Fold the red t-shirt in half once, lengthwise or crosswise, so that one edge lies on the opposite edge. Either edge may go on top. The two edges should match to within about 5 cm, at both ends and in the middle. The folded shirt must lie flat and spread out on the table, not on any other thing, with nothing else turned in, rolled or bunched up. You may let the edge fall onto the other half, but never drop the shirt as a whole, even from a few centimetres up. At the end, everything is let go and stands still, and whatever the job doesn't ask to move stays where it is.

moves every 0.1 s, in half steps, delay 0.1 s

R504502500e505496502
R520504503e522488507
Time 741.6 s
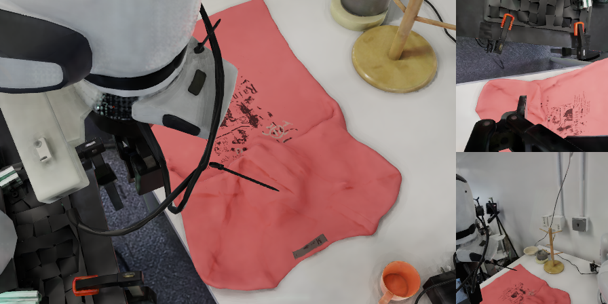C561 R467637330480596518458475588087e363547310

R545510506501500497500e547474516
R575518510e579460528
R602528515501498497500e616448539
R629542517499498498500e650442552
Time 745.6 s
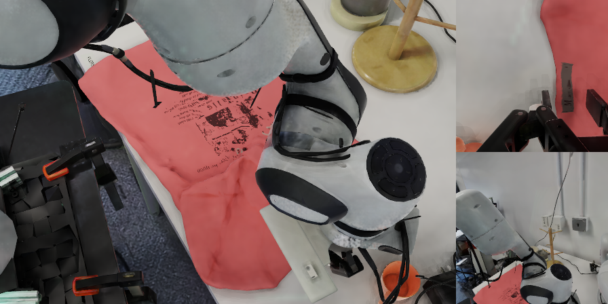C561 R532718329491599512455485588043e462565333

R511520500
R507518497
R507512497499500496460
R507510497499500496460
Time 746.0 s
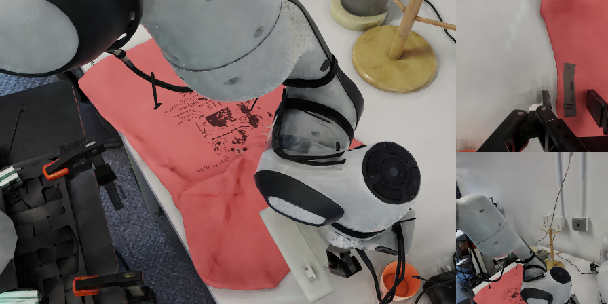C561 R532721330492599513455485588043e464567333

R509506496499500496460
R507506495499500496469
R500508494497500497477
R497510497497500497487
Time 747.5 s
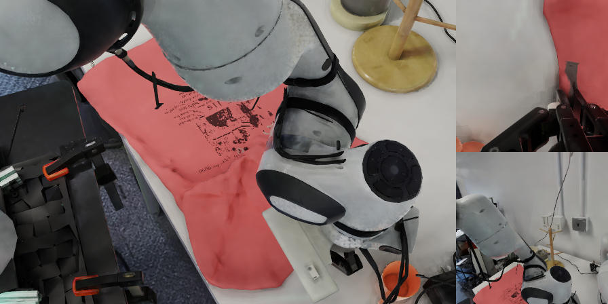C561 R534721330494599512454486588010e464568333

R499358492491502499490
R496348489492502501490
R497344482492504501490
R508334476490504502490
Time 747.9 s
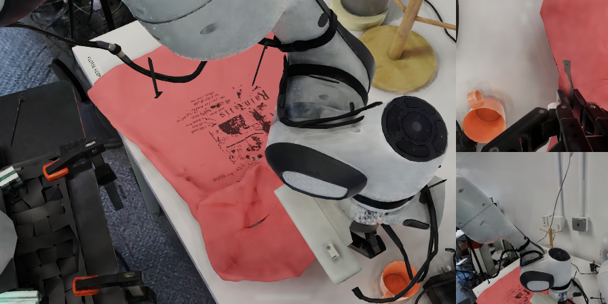C561 R539702329498600508452492587010e454558334

R515322473489504500490
R522318472489504500490
R528318472489504500490
R527330470489506500490
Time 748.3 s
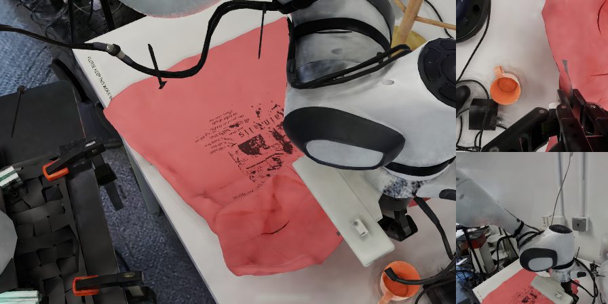C561 R543683327499600505451495587010e446551333

R527342470487506501490
R514390475490506502490
R501430480491506504490
R492462484491506505491
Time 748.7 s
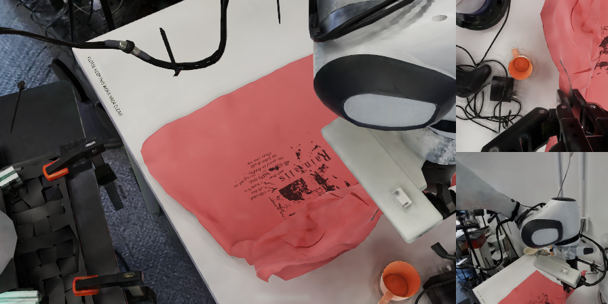C561 R549661324502600503450499587009e439547331

R488476485491506505491
R488478485493506505491
R488478485493506505491
R489478489495504504491
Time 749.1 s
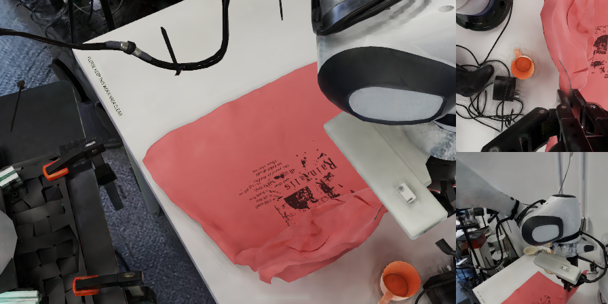C561 R549660324501600501451500587009e439547331

R491480493
R495484498
R497490499
hold
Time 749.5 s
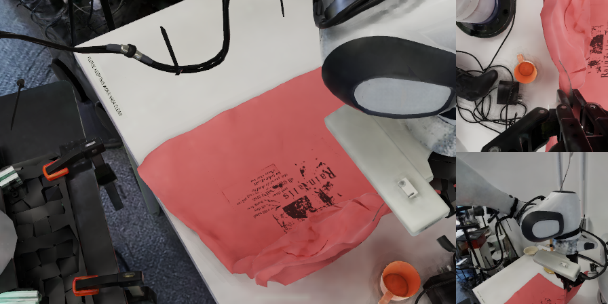C561 R548658322500600499452501588009e438546331

hold
R501504502
R501504502
R501504502
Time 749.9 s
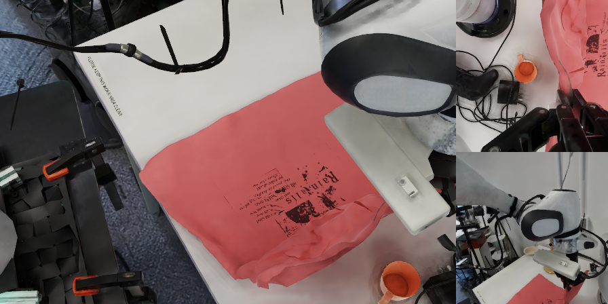C561 R548657322500600499453501588009e437546331

R501504502
R500504500
R500504500
R500504500
R500504500
R484484530492500497491
R469462559484500491491
R457454583480500488491
R446452594482500486491
R443456591484500485491
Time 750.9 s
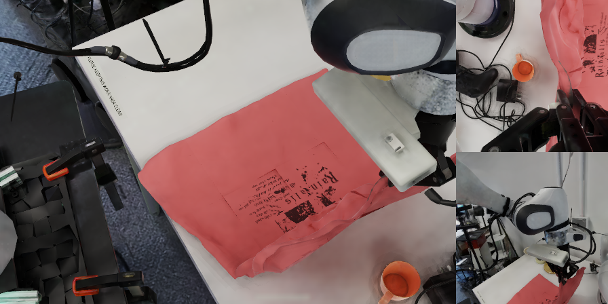C561 R545654330502600491452509588009e433544332

R455470560489500487491
R457484555489500487491
R456496558489502487491
R453504572484500487491
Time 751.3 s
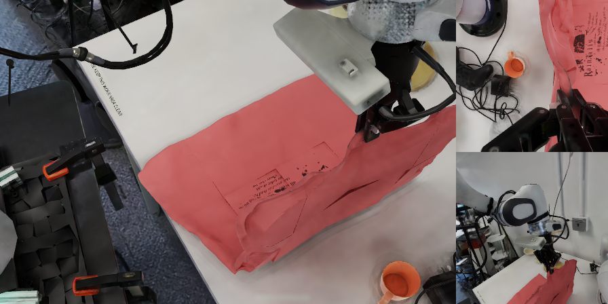C561 R539649341507598483453518586009e425541333

R461504560489500489491
R460510564489500489491
R462516562489500487491
R458522570486500486491
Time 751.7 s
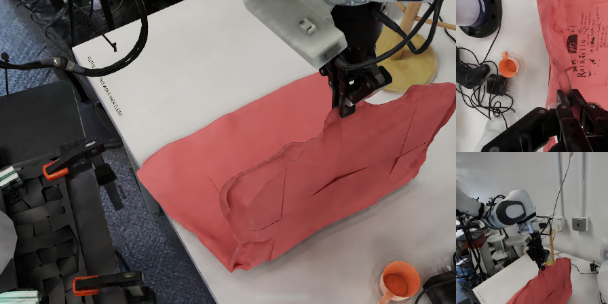C561 R533651351511596475454527585009e422540334

R466518558489500489491
R465524560489498489491
R467528560488500490491
R464536567485500489491
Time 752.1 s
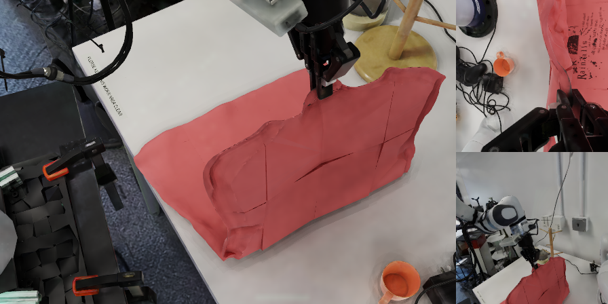C561 R527655361516593468456536582009e421540336

R472532556488500492491
R470538556486500492491
R471542554484500491491
R468548562481500490491
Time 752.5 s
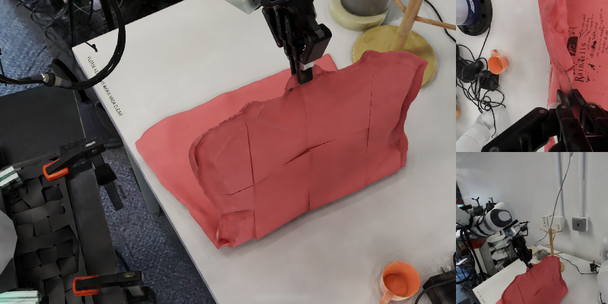C561 R522660370521590462457543579009e422541340

R472542551485500493491
R472546551485500493491
R475548552483502494491
R473554559480502493491
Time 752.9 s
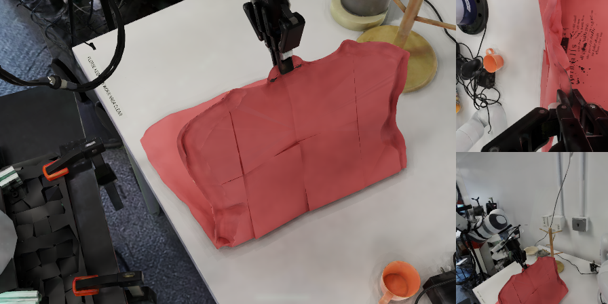C561 R517666378525586456459551576009e424543345

R481546550483502494491
R481552552483502494491
R484558553482502492491
R481564557479502491491
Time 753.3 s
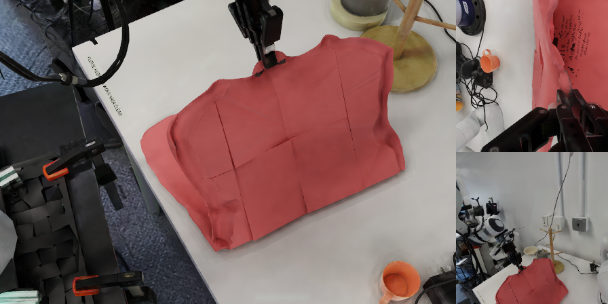C561 R512672386528581449462558572009e427546352

R486554548483502494491
R486562548483502494491
R488568547482502492491
R486572548480502493491
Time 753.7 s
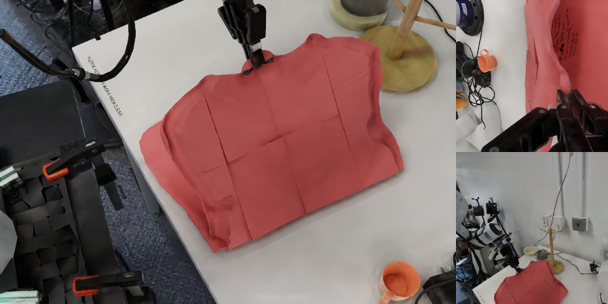C561 R508680393532576443464565567009e431552361

R484582549479500491491
R486588548479500491491
R490580540482502492491
R494572534483502494491
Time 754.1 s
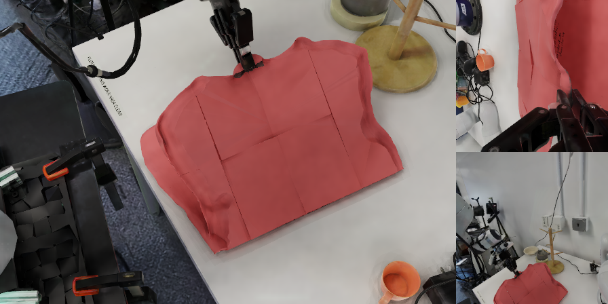C561 R505691399535569436468573561009e434560371

R498550529488502496534
R499532526492502497534
R496516529506502504540
R491508533518500513533
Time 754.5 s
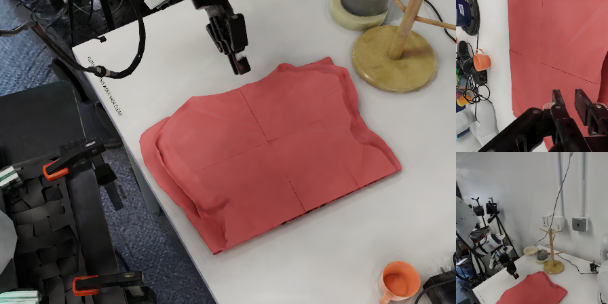C561 R504698403537565433470576557023e436567378

R486492535531500520534
R479478534542502527525
R479454517544500530521
R478432500541500529512
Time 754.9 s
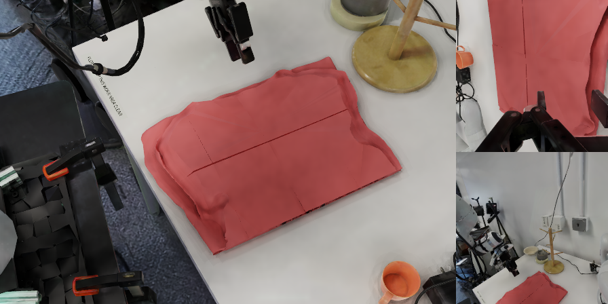C561 R504698409533575442467566567056e437564375

R479418484539498530509
R477414479542496531500
R481412460541496529509
R484410442538496526505
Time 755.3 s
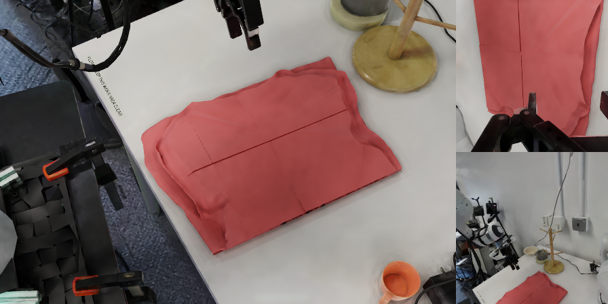C561 R505687408523588458461548579069e434554362

R489408421537494524509
R490406407539494524505
R491404403541494523508
R494404400540494521505
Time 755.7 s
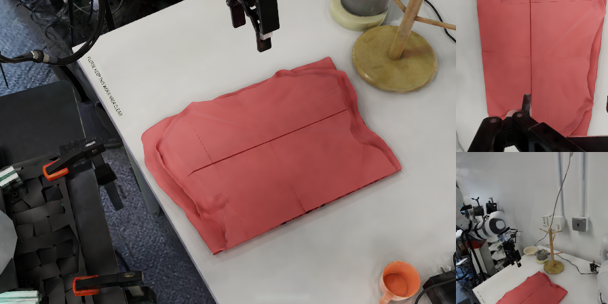C561 R507673397512596474457528586079e427544348

R493416415536494516508
R492430430531494514500
R489456459521494509500
R484478480513494506500
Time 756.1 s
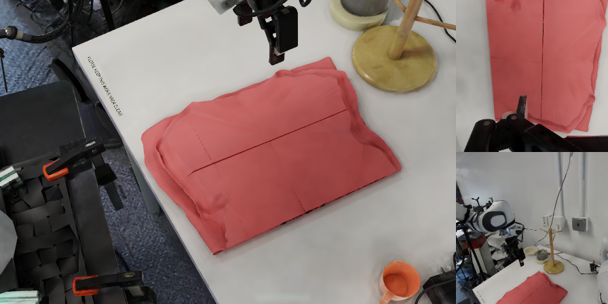C561 R509661384505599490455511589087e417539337

R481494496508496505500
R482500503506496504500
R486500503506496504500
R489498504506496504500
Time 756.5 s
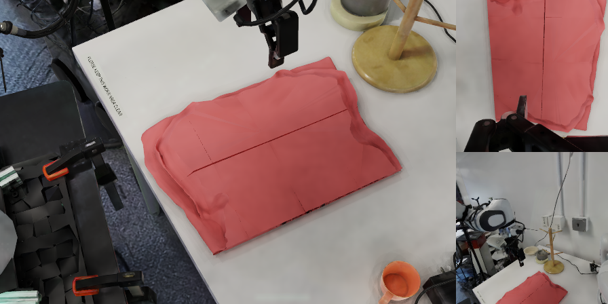C561 R508660382504600492454508589087e414538335

R493496503505496502500
R496496501
R497496499
hold
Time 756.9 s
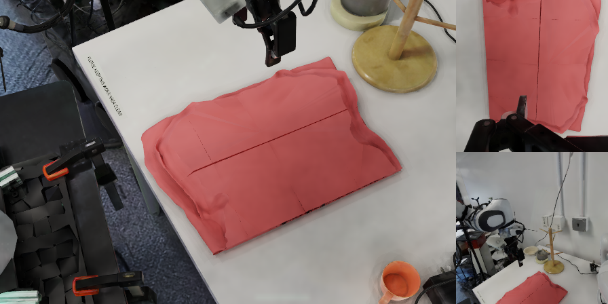C561 R507659383502600495453506588087e414538335

hold
hold
hold
hold
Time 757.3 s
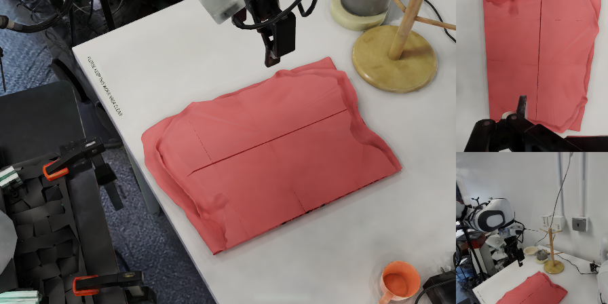C561 R507659382502600495453506588087e413538334

hold
hold
hold
hold
